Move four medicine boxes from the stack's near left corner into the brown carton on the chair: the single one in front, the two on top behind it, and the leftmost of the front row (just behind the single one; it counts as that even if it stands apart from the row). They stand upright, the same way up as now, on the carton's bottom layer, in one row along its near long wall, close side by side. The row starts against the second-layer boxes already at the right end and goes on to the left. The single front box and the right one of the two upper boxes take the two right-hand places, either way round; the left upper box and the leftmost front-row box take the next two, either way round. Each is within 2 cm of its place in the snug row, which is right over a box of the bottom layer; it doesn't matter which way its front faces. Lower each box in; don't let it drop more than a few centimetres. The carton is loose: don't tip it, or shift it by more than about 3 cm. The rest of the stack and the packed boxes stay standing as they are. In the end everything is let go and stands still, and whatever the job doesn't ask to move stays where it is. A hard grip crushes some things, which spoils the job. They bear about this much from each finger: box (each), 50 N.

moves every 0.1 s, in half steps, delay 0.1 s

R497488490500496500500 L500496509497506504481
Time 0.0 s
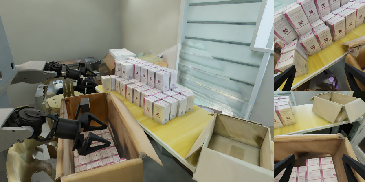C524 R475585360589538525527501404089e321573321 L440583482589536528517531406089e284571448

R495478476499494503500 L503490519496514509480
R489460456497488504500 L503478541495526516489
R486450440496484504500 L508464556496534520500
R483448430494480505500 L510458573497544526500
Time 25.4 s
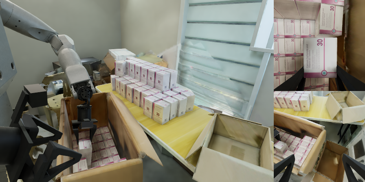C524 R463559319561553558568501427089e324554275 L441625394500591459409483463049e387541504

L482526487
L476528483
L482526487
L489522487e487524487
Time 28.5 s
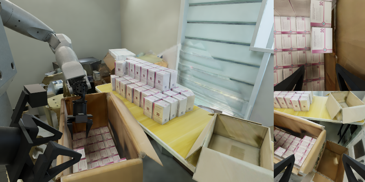C524 R463559319561553558568501427089e324554275 L435618400500591458408484465056e380538511

L501398609497500490500
L503398614498498487500e426422584
L507396617498496487500e418424578
L506398620499494489500e413420572
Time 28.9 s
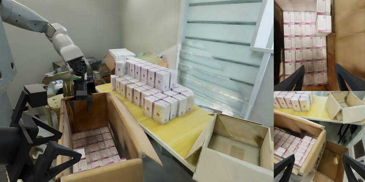C524 R463559319561553558568501427089e324554275 L435600417505590456407488465056e370525526

L508404628500492491513e412416566
L518404634502490490513e411416560
L531406639501488488508e413420550
L534414640502484490500e416426542
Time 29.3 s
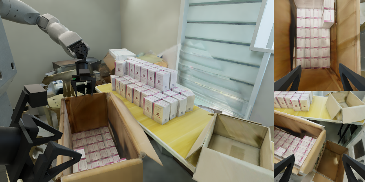C524 R463559319561553558568501427089e324554275 L436584437510589455408492463068e356512537

L534422640503482492500
L535428632504482494500
L536430627502484495500
L537430624501484493500
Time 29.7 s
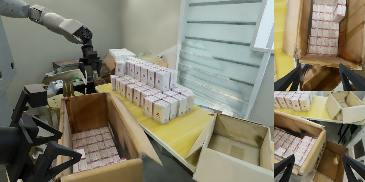C524 R463559319561553558568501427089e324554275 L441570461518588457411495454069e342500543

L536434627503480492500
L536438632504476494500
L535450634502472495500
L536460636500468496500
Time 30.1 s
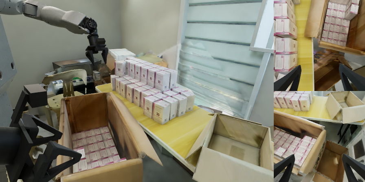C524 R463559319561553558568501427089e324554275 L448558485526588460418498443069e334494545

L534474637501462497500
L532484636502458499500
L528490620502460499500
L525494608502464499500
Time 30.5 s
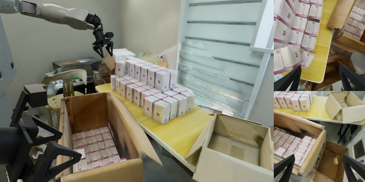C524 R463559319561553558568501427089e324554275 L455554510537587468435499424069e329491545

L520496590502470499500e495510498
L518498576502474499500e499512498
L516520555501480502500
L512540537499486503500
